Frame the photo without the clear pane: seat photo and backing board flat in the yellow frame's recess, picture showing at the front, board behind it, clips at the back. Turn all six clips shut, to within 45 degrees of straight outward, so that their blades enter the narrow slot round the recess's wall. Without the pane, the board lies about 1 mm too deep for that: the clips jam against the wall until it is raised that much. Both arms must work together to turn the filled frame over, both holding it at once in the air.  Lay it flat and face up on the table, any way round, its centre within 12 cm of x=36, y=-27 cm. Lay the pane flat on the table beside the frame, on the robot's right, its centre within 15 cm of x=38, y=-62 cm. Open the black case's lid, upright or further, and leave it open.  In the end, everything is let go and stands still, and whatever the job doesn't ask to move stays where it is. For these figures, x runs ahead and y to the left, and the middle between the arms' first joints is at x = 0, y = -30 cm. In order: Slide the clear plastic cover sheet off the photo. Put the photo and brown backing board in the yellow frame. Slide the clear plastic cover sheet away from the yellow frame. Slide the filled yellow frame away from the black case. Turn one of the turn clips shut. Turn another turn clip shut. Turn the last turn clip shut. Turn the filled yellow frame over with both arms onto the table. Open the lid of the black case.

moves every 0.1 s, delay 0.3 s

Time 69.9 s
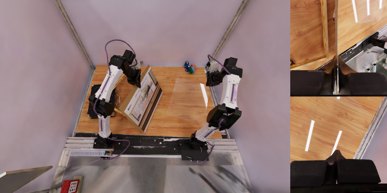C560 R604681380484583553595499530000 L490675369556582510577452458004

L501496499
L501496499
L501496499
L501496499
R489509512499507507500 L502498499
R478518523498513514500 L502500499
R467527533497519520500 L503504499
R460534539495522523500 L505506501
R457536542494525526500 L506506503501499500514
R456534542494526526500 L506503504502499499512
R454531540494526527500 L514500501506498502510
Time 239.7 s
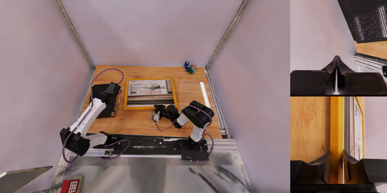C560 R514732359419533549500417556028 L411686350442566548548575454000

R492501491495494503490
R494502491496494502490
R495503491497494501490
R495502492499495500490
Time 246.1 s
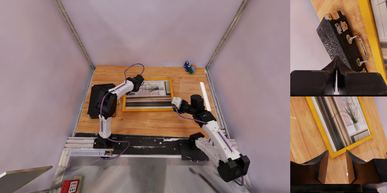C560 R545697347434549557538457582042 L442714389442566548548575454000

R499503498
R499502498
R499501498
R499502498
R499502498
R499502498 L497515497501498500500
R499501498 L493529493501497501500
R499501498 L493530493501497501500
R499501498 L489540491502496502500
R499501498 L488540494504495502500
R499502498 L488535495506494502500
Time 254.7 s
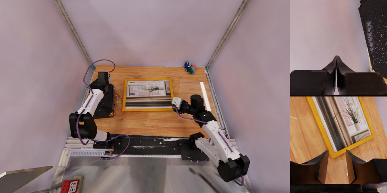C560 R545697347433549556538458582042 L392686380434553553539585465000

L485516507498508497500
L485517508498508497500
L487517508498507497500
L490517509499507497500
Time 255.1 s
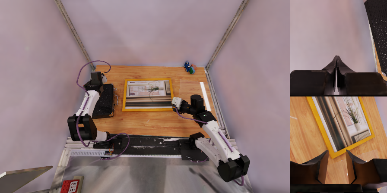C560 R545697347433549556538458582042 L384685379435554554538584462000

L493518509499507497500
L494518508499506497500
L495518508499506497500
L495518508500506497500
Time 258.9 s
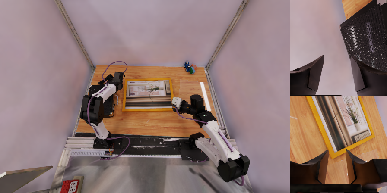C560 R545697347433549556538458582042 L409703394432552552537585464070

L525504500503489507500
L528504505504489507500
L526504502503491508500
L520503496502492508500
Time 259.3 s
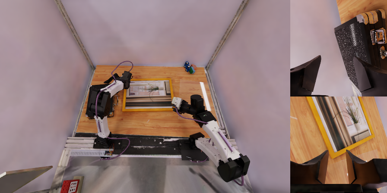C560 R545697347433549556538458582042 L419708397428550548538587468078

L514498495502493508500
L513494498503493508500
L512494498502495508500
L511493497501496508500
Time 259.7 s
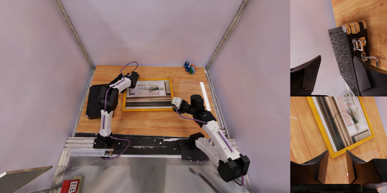C560 R545697347433549556538458582042 L428715401424548544539588472078

L508492495501497508500
L507489497501497508500
L506488497501498508500
L507489498501499508500
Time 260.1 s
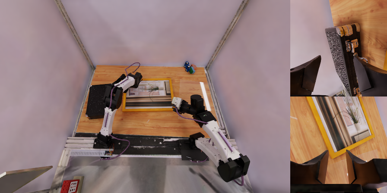C560 R545697347433549556538458582042 L432718402421547541540588476078

L507489497500499508500
L506487498500500508500
L503486498500500508500
L501484496500501508500
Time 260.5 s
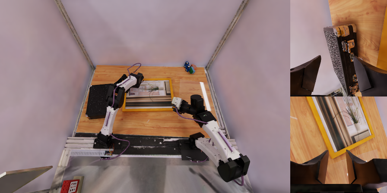C560 R545697347433549556538458582042 L434720402420546539540589478078

L500483497500501507500
L500483498501501507500
L501483498501501507500
L501485499500501506500
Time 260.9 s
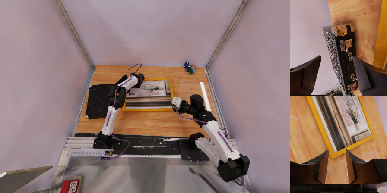C560 R545697347433549556538458582042 L435721402419545538540589478078

L500489499500501505500
L499495498499501504500
L498500498
L498502498
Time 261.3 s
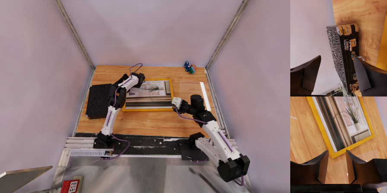C560 R545697347433549556538458582042 L436717402418542539536591480078

L499503498
L499504498
L499504498
L500503499
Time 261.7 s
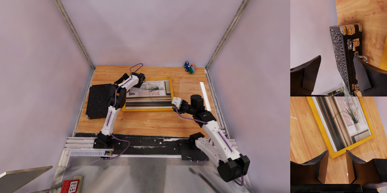C560 R545697347433549556538458582042 L436716402417539540534592480078

hold
hold
hold
L498504502499500497500
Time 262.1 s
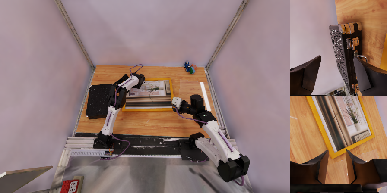C560 R545697347433549556538458582042 L435716401417539539533592478078

L495508504498500495500
L493511504498500494500
L493511505498499492500
L493508505499499492500
L492504506500499491500
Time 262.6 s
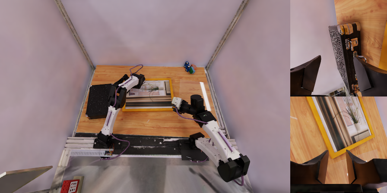C560 R545697347433549556538458582042 L435717401417539539533592478078

L493505505499499492500
L493503505500499491500
L495499505501499491500
L496497504501499493500
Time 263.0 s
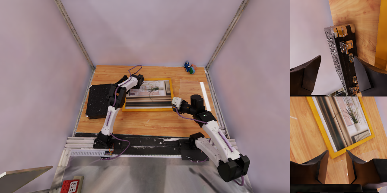C560 R545697347433549556538458582042 L434722402418543538535590474078

L497494503502499494500
L498491503502499494500
L498491503503499494500
L498491503502499495500
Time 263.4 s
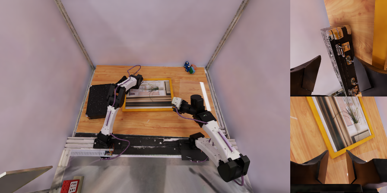C560 R545697347433549556538458582042 L433725402419546537538588472078

L498491503503499495500
L499492502502500497500
L501495501
L501498501
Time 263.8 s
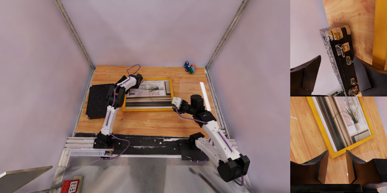C560 R545697347433549556538458582042 L432725403420548536540587473078

L501502499
L501503499
L501503499
L500503499
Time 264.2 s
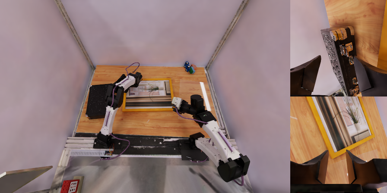C560 R545697347433549556538458582042 L432722404422549537543587475078

L500503499
L500503499
L500503499
L499503499
L499502500
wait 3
L494505502
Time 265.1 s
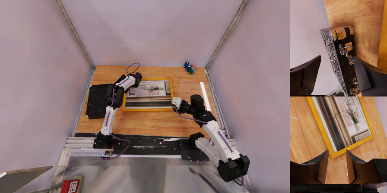C560 R545697347433549556538458582042 L432723403421550537542587474078

L487508502
L481509503
L475504505
L478495508504499499500
L483488510505500498500
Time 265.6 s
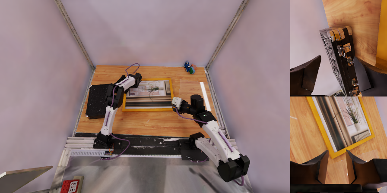C560 R545697347433549556538458582042 L431725403421550537542587472078

L490485508505500498500
L495483505504501498500
L499478504503501498500
L500473502503501498500
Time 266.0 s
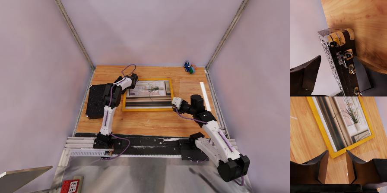C560 R545697347433549556538458582042 L424728404420549535541587472078

L499470502503500498500
L499468501503500498500
L499472502
L499476502503500498500
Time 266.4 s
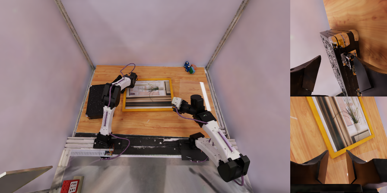C560 R545697347433549556538458582042 L423725404421549536541587472078

L499480502
L499482502
L499483502
L499483502
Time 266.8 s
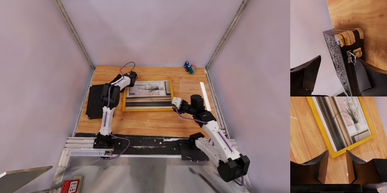C560 R545697347433549556538458582042 L423722404421549537541587472078

L499484502503500498500
L500488502
L500495501
L501502501
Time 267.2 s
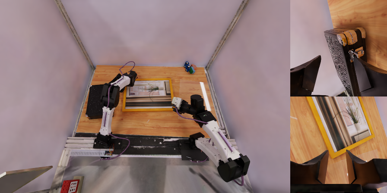C560 R545697347433549556538458582042 L423720405421549537542587473078

L500506500
L500506500
L500505500
L500505500
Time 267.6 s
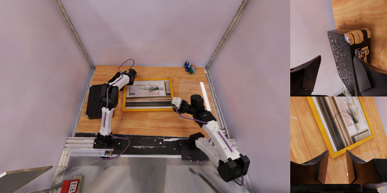C560 R545697347433549556538458582042 L423716405422549538543587475078

L500505500
L500505500
L500505500
L500505500
L502492500
L503478500
L494476493501498492506
L485480485502497483506
L475486476503496476507
L470484472506495471500
L473485475509495469505
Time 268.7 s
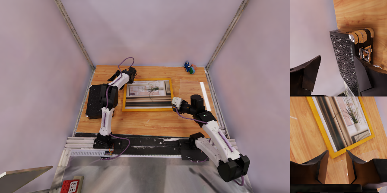C560 R545697347433549556538458582042 L423713406423552538545586475080

L479492480510497468500
L483499482509498468505
L484504483508499468500
L484504483508499467505
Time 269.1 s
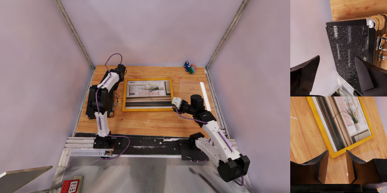C560 R545697347433549556538458582042 L413709398433566534564574481084

L485502484509500467500
L486502485510500467505
L487504485511500467500
L488507486511501467500
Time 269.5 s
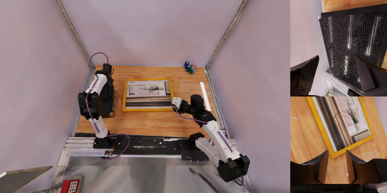C560 R545697347433549556538458582042 L404709389455583533586550491088

L489509486511501467500
L489510488512502468500
L490510489512502468500
L491510489513502468500
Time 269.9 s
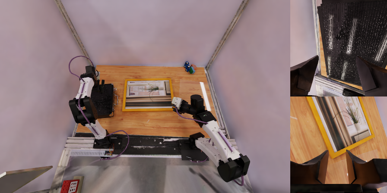C560 R545697347433549556538458582042 L395711382478591536597523501090

L491510490514503468500
L500520495511504475500
L508529500507506483500
L517534505504507489500
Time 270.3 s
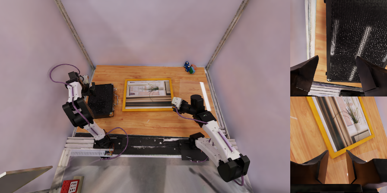C560 R545697347433549556538458582042 L386714376501590543599494509090

L517530510505507493500
L517519512506506496500
L519512513506505498500
L523507513505505498500
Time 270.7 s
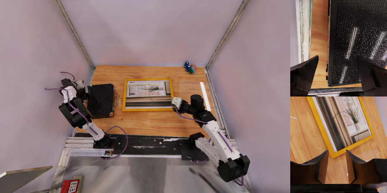C560 R545697347433549556538458582042 L385721372515588546597479510090

L525503512505504498500
L525500510505502498500
L526500507504501498500
L527500506503501498500
